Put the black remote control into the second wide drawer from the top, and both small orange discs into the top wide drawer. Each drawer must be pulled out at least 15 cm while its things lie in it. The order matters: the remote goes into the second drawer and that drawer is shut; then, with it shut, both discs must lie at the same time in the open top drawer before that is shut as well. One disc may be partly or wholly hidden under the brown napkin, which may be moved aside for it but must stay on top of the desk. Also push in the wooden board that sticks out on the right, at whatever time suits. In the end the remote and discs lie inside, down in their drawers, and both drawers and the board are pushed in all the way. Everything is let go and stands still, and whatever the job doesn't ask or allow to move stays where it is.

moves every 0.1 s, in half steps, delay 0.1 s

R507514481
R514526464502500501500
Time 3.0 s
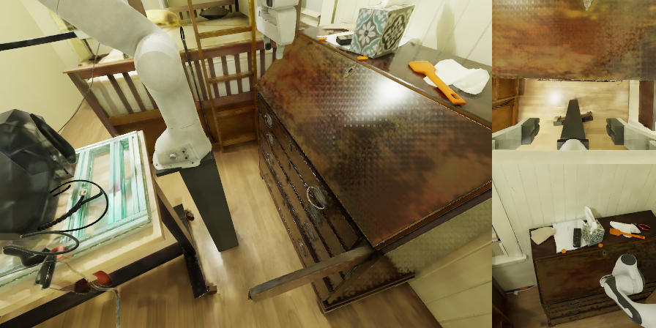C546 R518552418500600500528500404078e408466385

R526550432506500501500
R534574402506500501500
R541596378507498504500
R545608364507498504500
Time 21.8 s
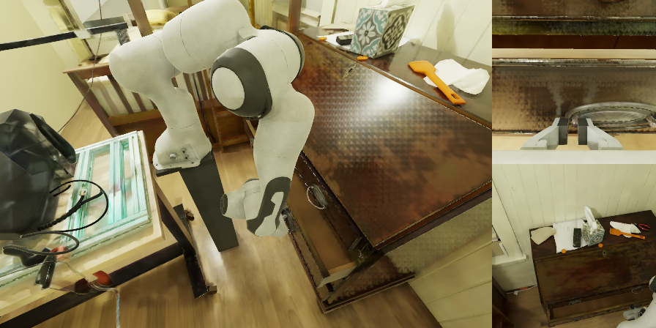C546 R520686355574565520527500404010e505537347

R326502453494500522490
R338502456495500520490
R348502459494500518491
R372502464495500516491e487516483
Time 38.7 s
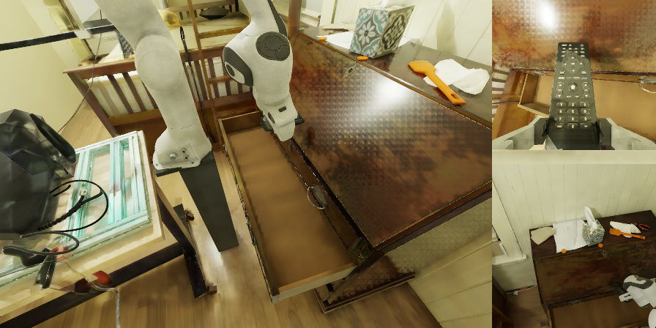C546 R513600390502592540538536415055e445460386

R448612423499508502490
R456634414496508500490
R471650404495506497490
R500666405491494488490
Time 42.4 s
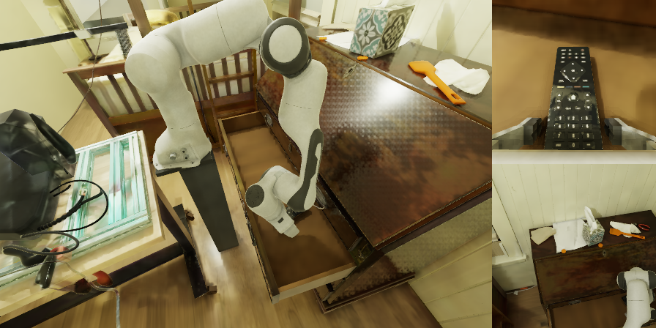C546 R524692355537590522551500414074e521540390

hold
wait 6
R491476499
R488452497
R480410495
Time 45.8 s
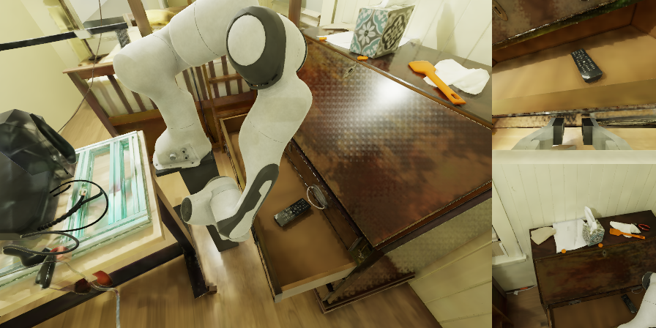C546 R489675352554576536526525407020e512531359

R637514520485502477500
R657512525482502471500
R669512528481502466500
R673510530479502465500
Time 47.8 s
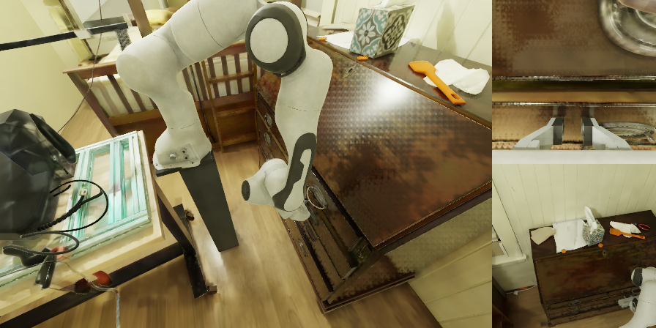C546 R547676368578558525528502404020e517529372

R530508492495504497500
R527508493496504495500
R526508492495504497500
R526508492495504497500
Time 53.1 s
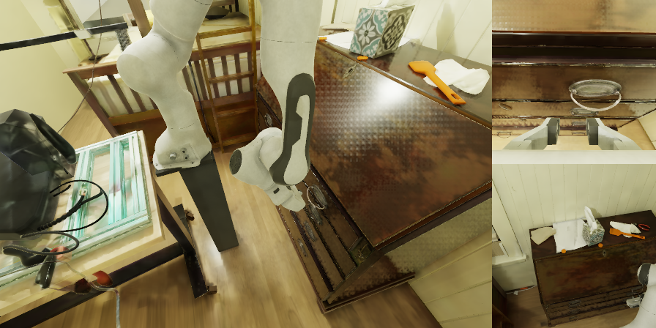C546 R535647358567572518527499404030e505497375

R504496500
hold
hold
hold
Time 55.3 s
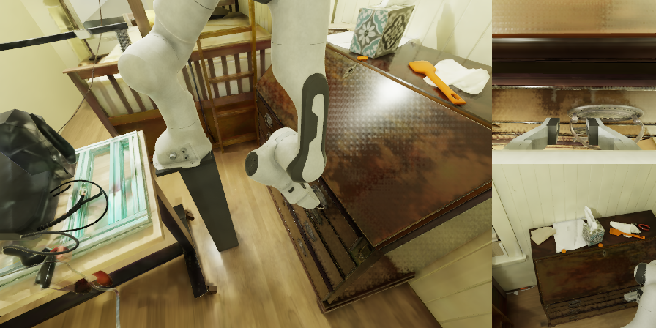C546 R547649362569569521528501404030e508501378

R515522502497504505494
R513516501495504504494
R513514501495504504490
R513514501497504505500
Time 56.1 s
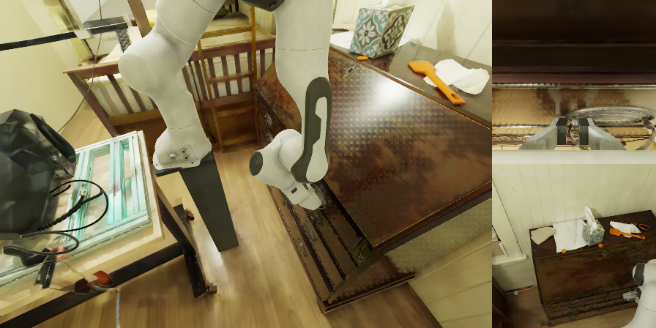C546 R550652362568571519527500404010e510503379

R499500497500500500494
R499500495500500500495
R499500495500500500495
R499500495500500500504
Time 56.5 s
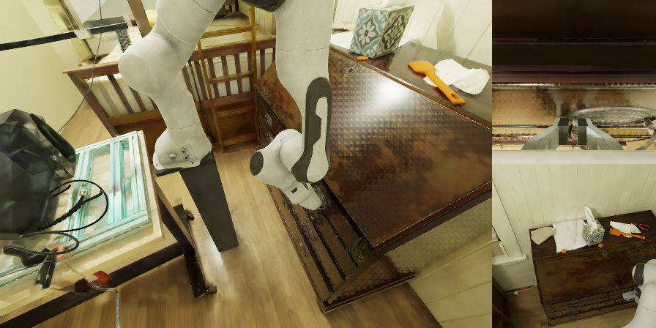C546 R550652362568571519527500404009e510503379

R499500495
R499500495
R499500495
R499500495
R499500495
R499500495
R499500495
R499500495
R499500495
R499500495
R499500495
R499500495
R499500495
R499500495
R478500490
R460500486
R424500476
R390500466
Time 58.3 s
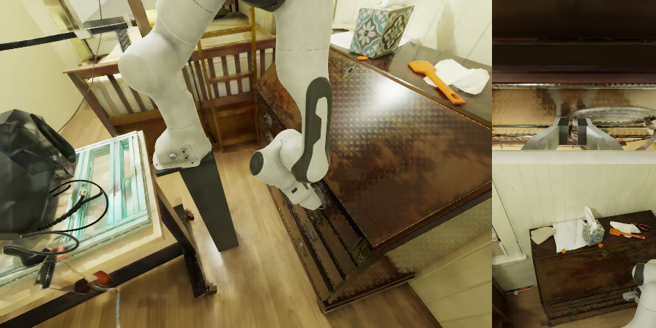C546 R549652362568571519527500404009e510503378

R358500458
R338500451
R330500449
R330500449
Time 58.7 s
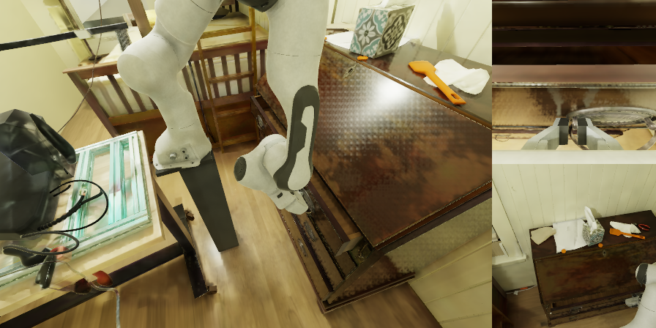C546 R535652359568570520527501404009e508503374

R344500454e487510451
R359502459e490516454
R389502467
R416502474
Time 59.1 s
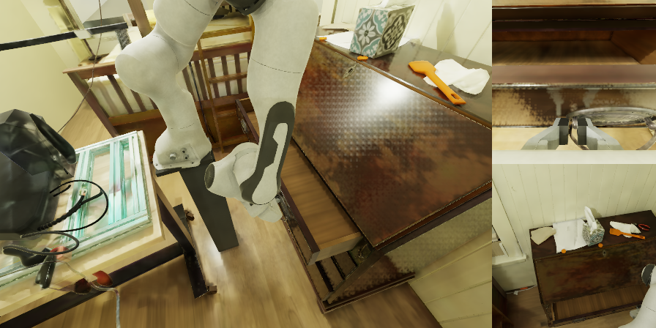C546 R515652353567571520527501404009e506503368

R447502483
R469502489
R483502493
R490502494
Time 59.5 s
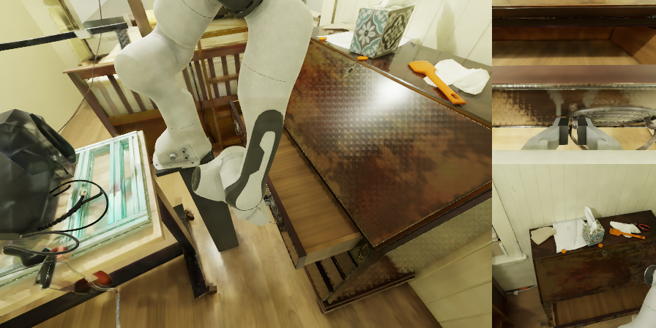C546 R508652351567572519527501404009e505504365

R490502494
R490502494
R490502494
R490502494
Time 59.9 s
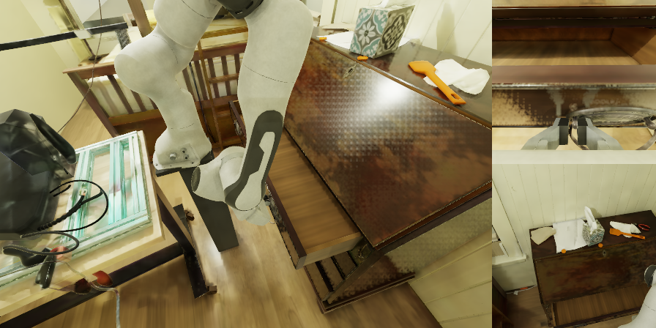C546 R508652351567571519527501404009e505504365

R490502494
R490502494
R490502494
R490502494
R490502494
R490502494497500498519
R490502494497500498519
R489502496499500497515
R499498506
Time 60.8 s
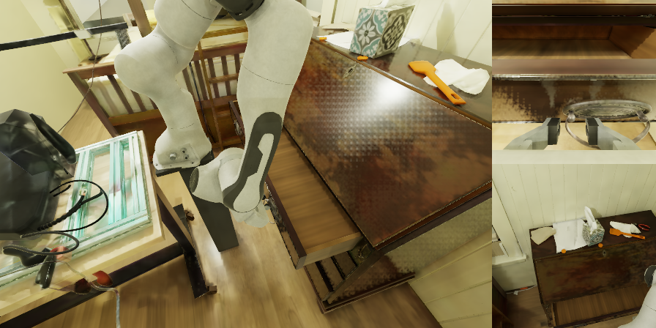C546 R505653348567572518526500403029e505505364

R506494513
R510492515
R508492514
R506492513
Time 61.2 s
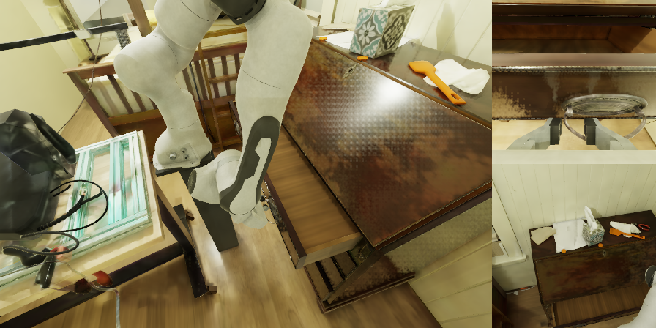C546 R506653349568571518526500403026e505506363

R498470508
R489446503
R476426486502498508500
R466412471503496518500
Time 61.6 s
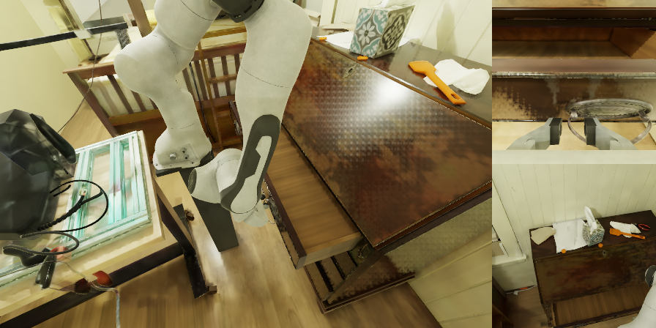C546 R505651350568571520528500404026e504502364

R459410455507494532500
R460412446508492542500
R483414462508492542500
R505418484507492539500
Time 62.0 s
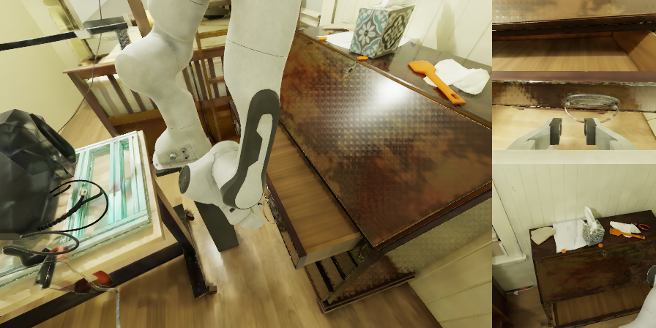C546 R499642343556578526534507406026e499493367

R541422524504494533500
R565426555503494527500
R589420582502494524500
R603416597500494523500
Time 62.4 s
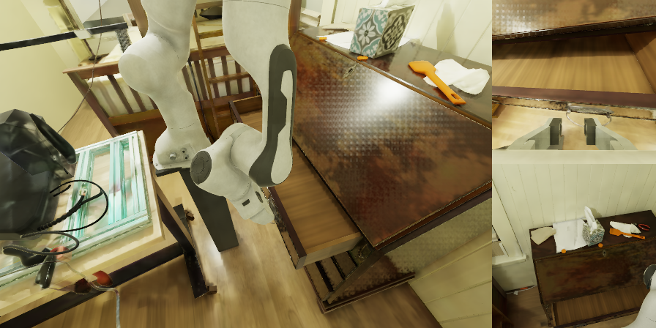C546 R507632346541585532539516409026e492482378

R610410604500494523500
R613406604500494521500
R612404601498494520500
R611404595497496517500
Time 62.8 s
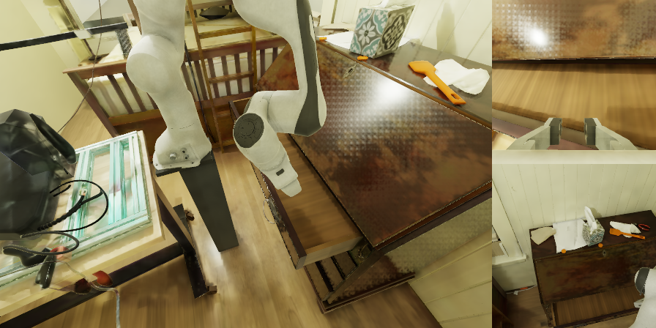C546 R525621363528589537544522413026e484474389

R611404595497496517500
R609406599497496517500
R602408606497498517500
R594408613495498516500
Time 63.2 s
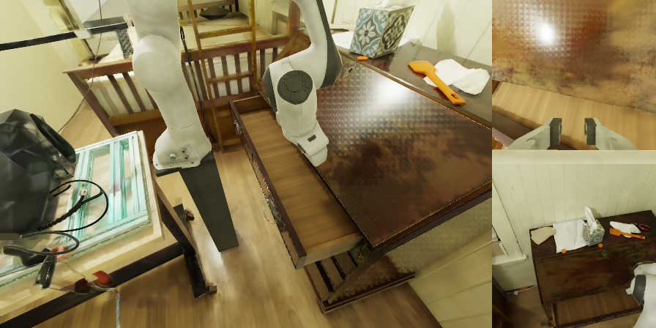C546 R541608379517590539548527416026e476468395

R581410622492504509500
R572408630490508501500
R558410638487512495500
R546408643486512492500
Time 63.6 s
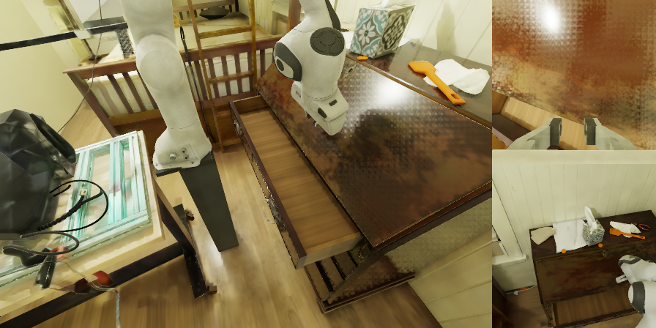C546 R551598396512592537548527417026e470466398

R534408648487512490500
R526408650489514491500
R520408648490514489500
R518408647490514489500
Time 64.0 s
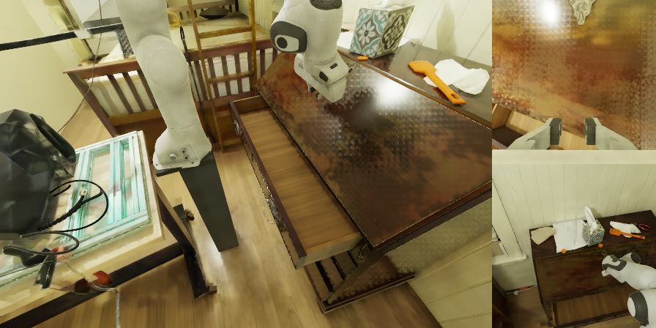C546 R556586422515595529548519414026e462463401

R520408648491514488500
R523408650493514489500
R526408652493514489500
R528410653493514489500
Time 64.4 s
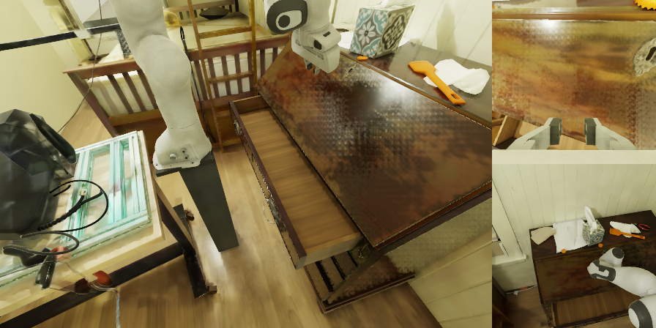C546 R557574445519595523547512412026e457462402

R527410655494514490500
R527412655495514492500
R531414657494512494500
R533418661491512495500
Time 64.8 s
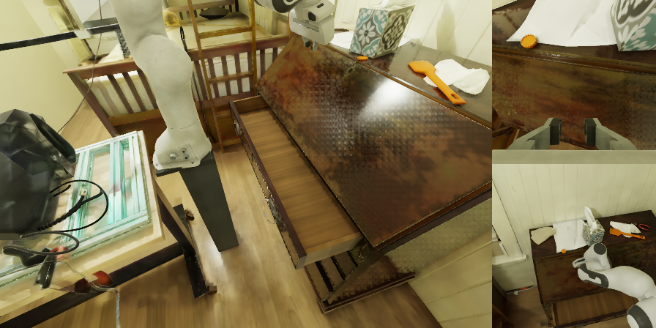C546 R559561467524595518545506411026e457462406

R552430660491510495507
R566440660491508495507
R589466636494502494514
R607488614498498496511
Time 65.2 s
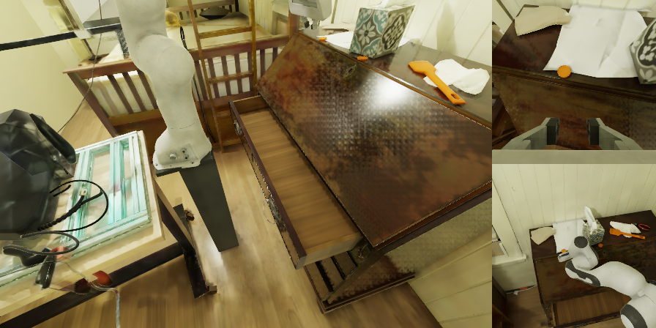C546 R564552488527595514545501411035e462465413

R605506582498496499513
R595512560500494500506
R566508541
R543498530
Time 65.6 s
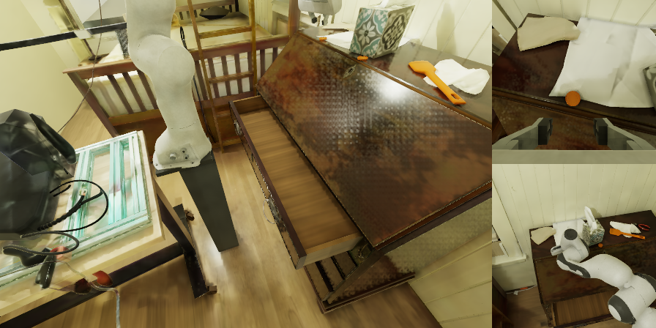C546 R576554497527595513547498412047e471470421

R524490523
R511484520
R508482518
R506484517
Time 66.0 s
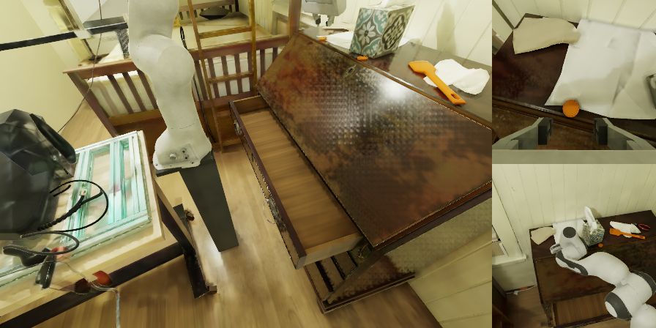C546 R578555498527595513548498412047e473472422

R505488515
R503494511
R501500505
hold
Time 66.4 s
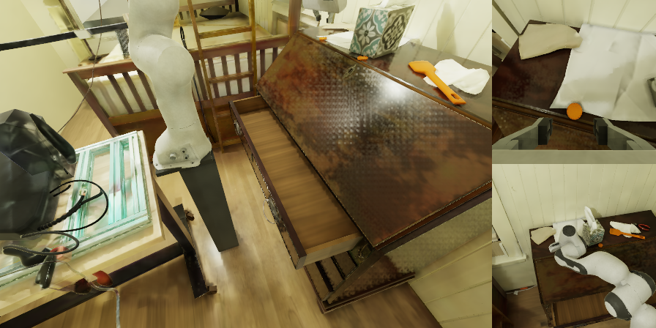C546 R578552500527595515548500412047e474472423

hold
hold
hold
hold
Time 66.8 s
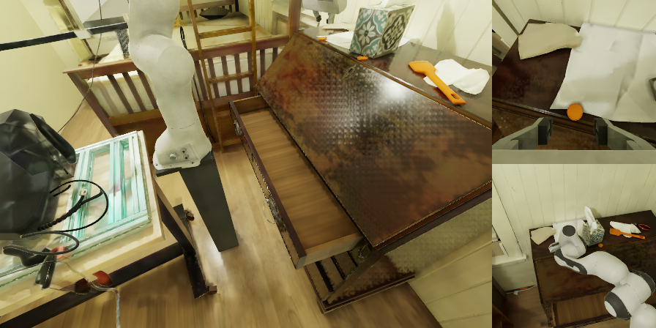C546 R579553500527595515548500412047e474473423

hold
R504518500
R510536503
R516556505
R521568508
R520562509
R518552508
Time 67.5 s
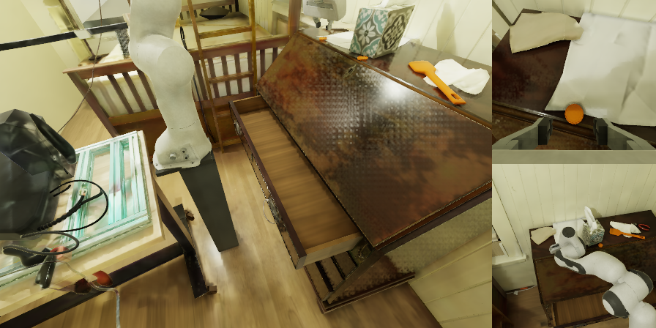C546 R580561500525596514548500412047e477475425

R512536507
R510526506
R507518504
R505514503
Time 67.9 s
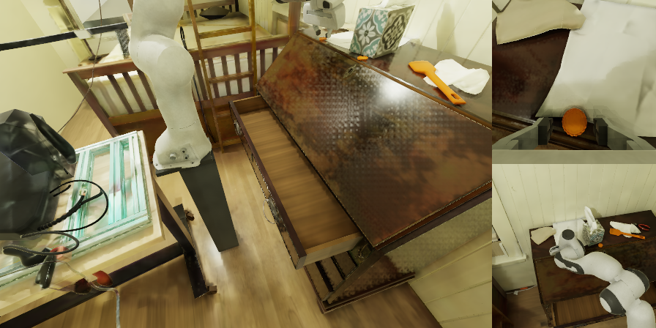C546 R580566500525596514548500412047e479477427

R503514502
R502514501
R502512501
R502508501
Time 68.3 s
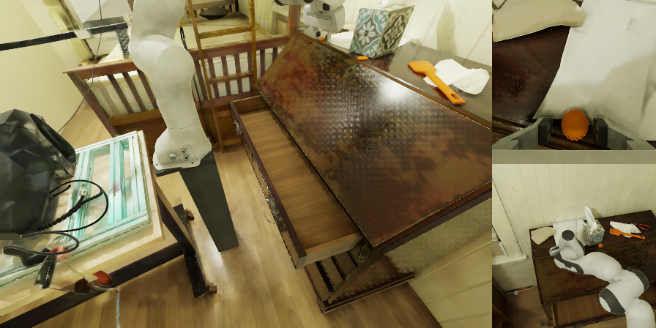C546 R580568500525596514548500412047e479478427

R500506500
hold
hold
R499504497
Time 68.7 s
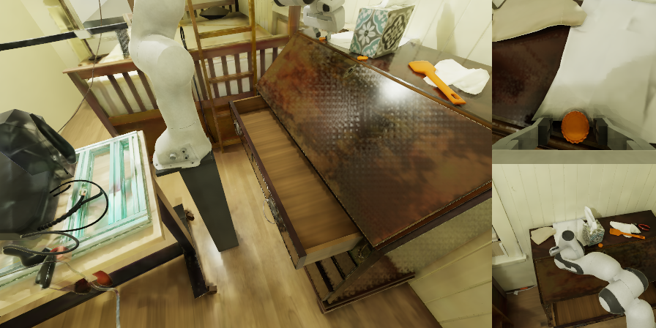C546 R581568501525596514548500412047e480478427

R498504496
R497502498
R497500498
R497500498
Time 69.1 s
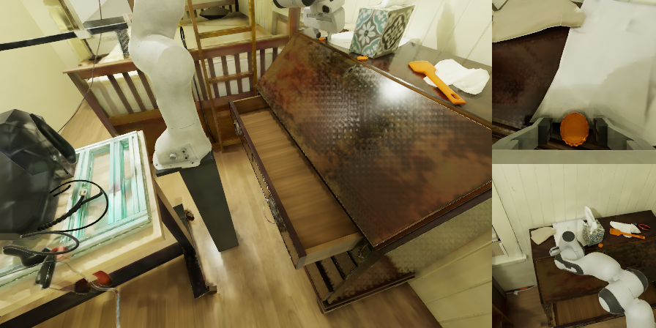C546 R581569501527595515548500412047e479478428

R497500498
R497500498
R497500498
R497502498
R497506498
R497506498
R497506498
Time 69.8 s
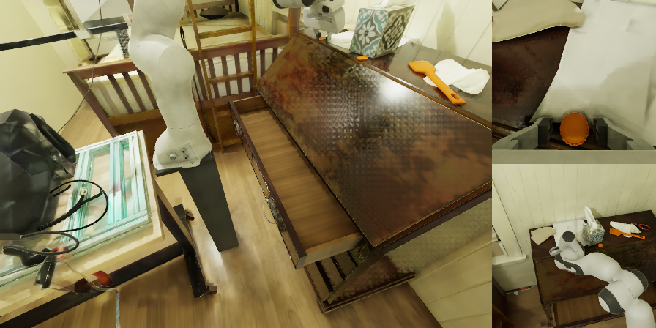C546 R581569501527595515548500412047e479478428

R497506498
R497506498
R497506498
R497506498
R497506498
R497506498
R497504498
R497504498
R497504498
R497504498
R497504498
R498500499
R502496501
R502496501
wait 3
R502496501497500501495
R502496501497500501495
R502496501497500501493
R500496504500500500493
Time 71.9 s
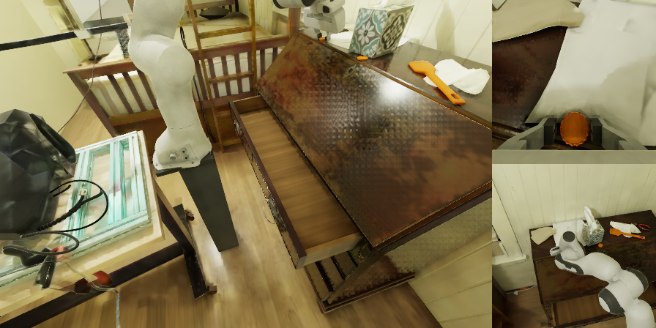C546 R581569500527595515548500412039e479478428

R502496501500500500493
R502496504500500500493
R502496504500500500495
R502496504500500500495
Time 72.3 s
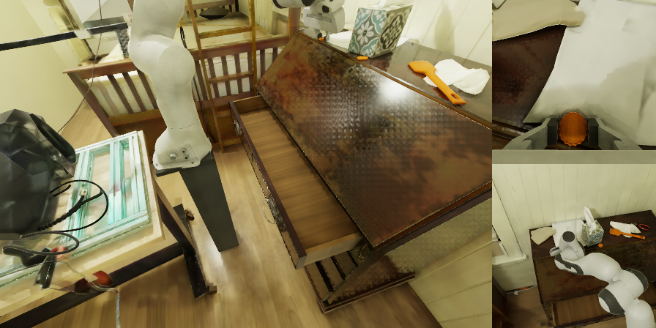C546 R581569500527595514548500412031e479478428

R502496504500500500506
R504496505
R505496503
R505496503
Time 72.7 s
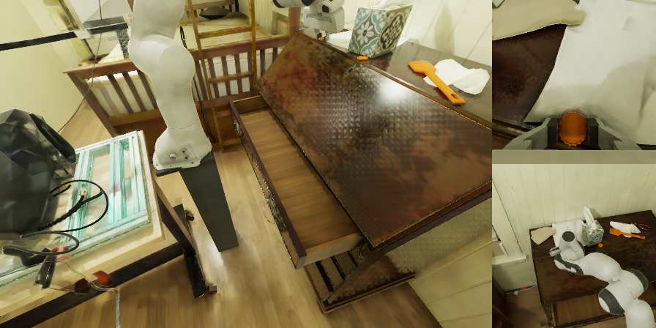C546 R581569500526595514548500412030e479478428

R505496503
R506498501
R506498501
R504500500
R504500500
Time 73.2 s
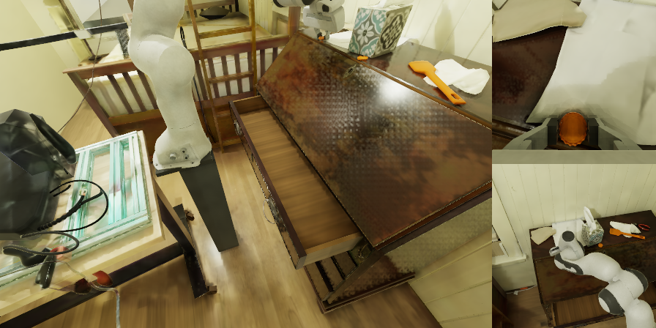C546 R581568501527595514548500412030e479478428

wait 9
R495484497
R490468497
R485448494
R480432491
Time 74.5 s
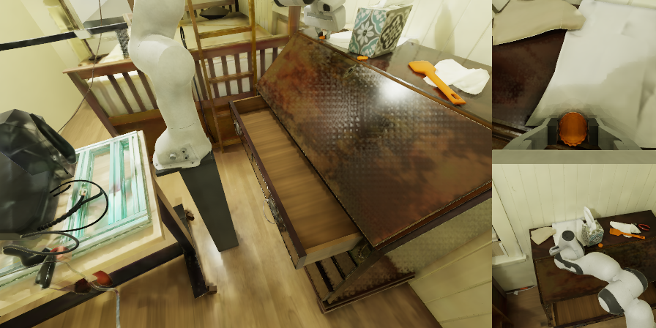C546 R582566501527595514548500412030e479477427

R477430489
R475436488
R477458489
R480476491
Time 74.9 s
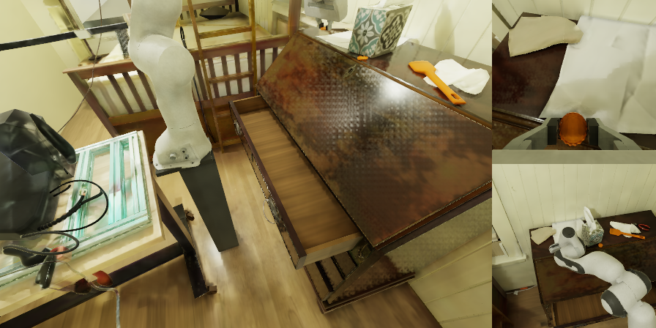C546 R581557500527595515547500412030e476475425

R482490492
R483498493
R484498491
R484498491
R484498491
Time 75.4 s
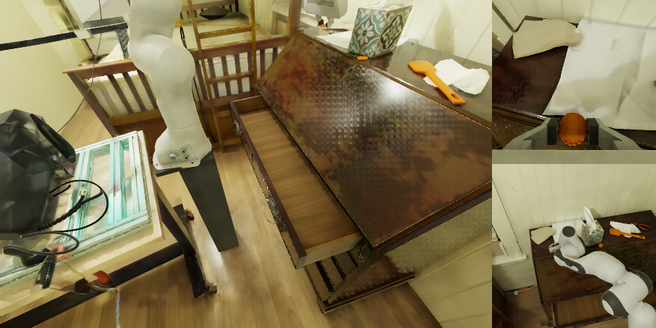C546 R580557500527595515548500412030e475474425

R487496490
R491496492
R494496494
R499498497
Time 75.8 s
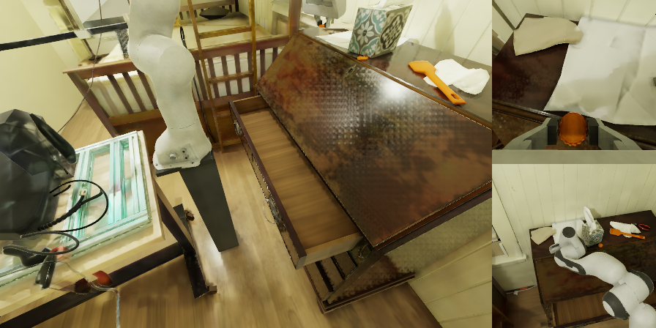C546 R578556499526595514548500412030e474473424

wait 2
R503502502
R503502502
R503502502
R503502502
R503502502
R503502502
R503502502
R480496495501504498500
R458492489501508498500
R416492476501514498500
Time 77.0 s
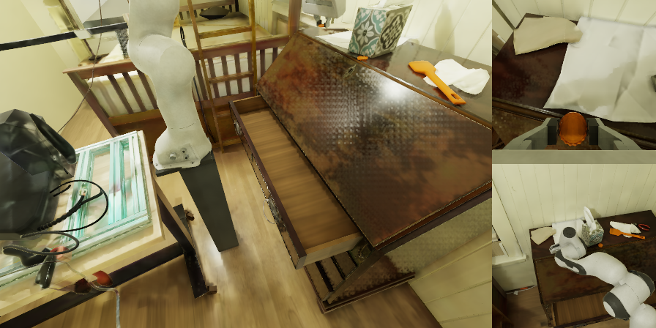C546 R577556499526596514547500412030e472472423

R384490464501518498500
R356510448500518500500
R342530437499518502500
R346562430500516504500
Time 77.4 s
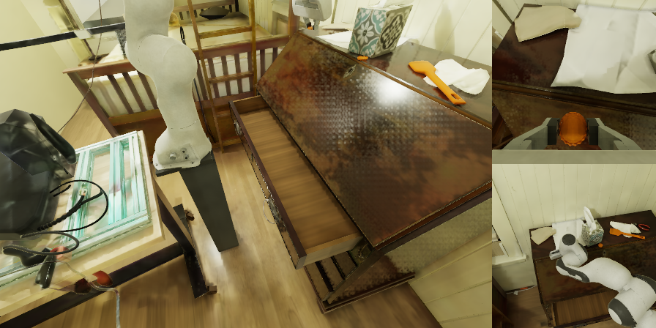C546 R561558495526596511540500408030e465468419

R354588428499512506500
R366606428498510508500
R376614432498510508500
R380614436499508506500
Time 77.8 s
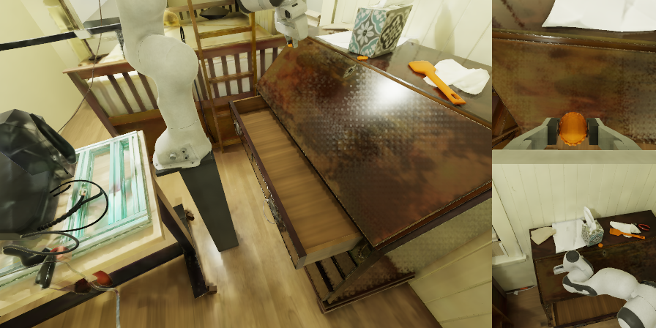C546 R544571487522597507535499406030e459464414

R381612442500508507500
R382610445500508507500
R383610447500508507500
R386612449500508507500
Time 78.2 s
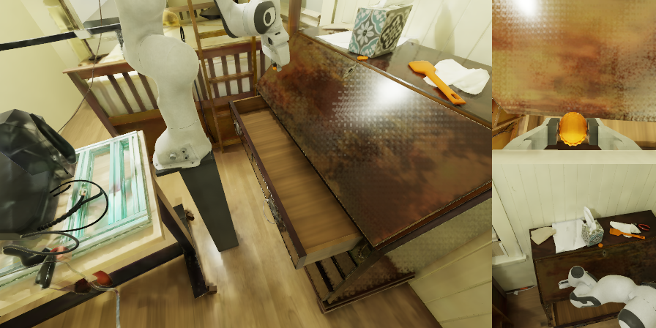C546 R524592477516599505531499405030e458464415

R388618453499506509500
R402626458499506509500
R414634465499508509500
R440640476499506506500
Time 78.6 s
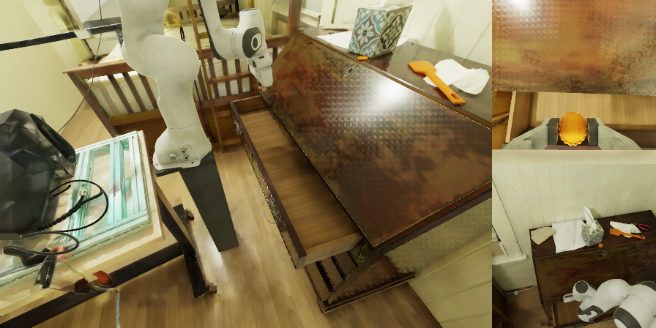C546 R510606470512599503529500404030e461466419

R459646483
R482648494
R497650501
R513650510
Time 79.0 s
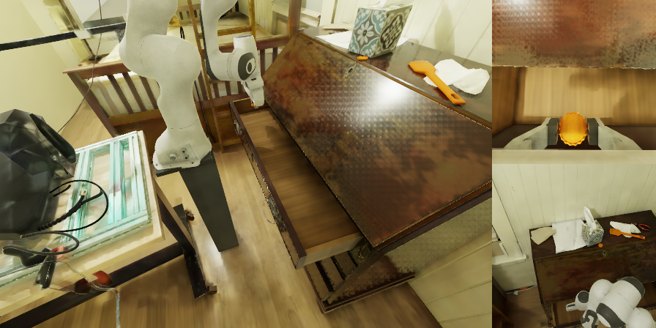C546 R501627465508600502528500404030e469478436

R523652516
R524642519
R522632522e542638590
R517606522e530612567
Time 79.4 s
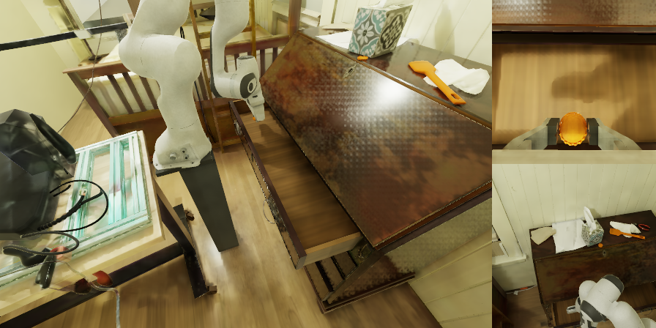C546 R502643465509600501526499404030e476492449

R517582519
R515562518
R512546519
R509532517
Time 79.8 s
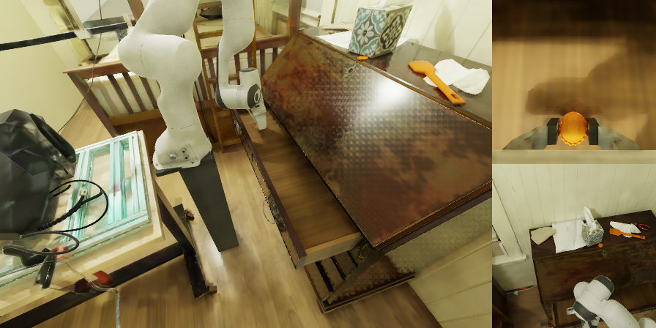C546 R504654465509600501527498404030e479503455

R507522516
R505514515
R504512514
R502510513505502499518
